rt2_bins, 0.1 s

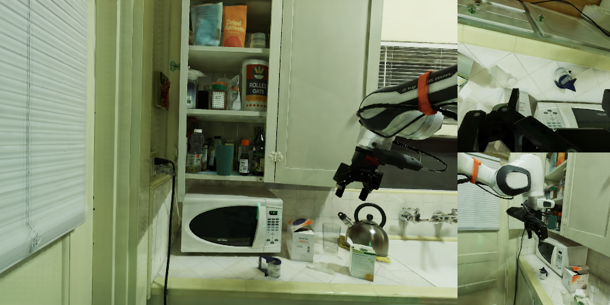R 391 -112 355, 27 10 -96, 16 98 15, 88. Camera -80 524 511, 91 -41 -4, -41 -91 4

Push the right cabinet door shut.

0 142 110 132 122 118 120 0
